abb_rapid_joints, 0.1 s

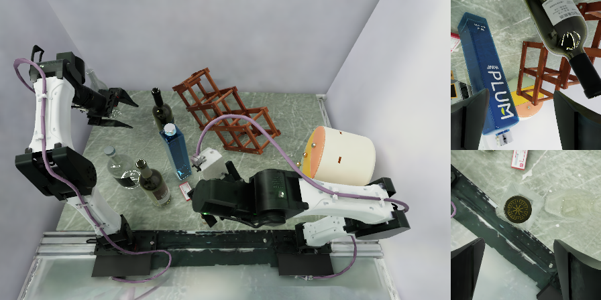R joints 89 82 95 -73 29 39, 68 -4 286, 50 42 -76, 66 -76 1, 74. L joints 12 105 114 -89 25 -66, 358 286 270, 27 -38 -89, 92 -17 35, 70. Camera -126 -3 854, 52 -4 -85, -1 -100 4
T_ROB_R: MoveAbsJ [88.9,82.2,95.1,-72.9,29.2,39.1], vmax, fine, tool0;
T_ROB_R: g_MoveTo 73.7;
T_ROB_L: MoveAbsJ [12.2,105.1,114.4,-88.7,24.7,-65.7], vmax, fine, tool0;
T_ROB_L: g_MoveTo 69.6;

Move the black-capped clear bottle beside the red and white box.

T_ROB_R: g_MoveTo 73.3;
T_ROB_L: MoveAbsJ [13.6,110.9,118.4,-90.5,29.4,-78.1], vmax, fine, tool0;
T_ROB_L: g_MoveTo 70.1;
